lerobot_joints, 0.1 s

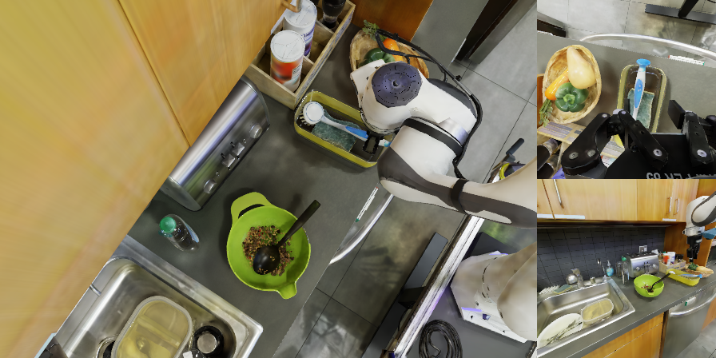R joints -15 -18 4 -148 -15 130 -12, 399 -124 196, -4 -21 -98, -16 97 -20, 56. Camera 407 307 1194, 13 -21 -97, -85 -53 0
{"j1.pos": -15.1, "j2.pos": -18.4, "j3.pos": 3.6, "j4.pos": -148.4, "j5.pos": -14.8, "j6.pos": 130.2, "j7.pos": -11.9, "grip.pos": 64}

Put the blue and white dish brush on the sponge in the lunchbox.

{"done": true}
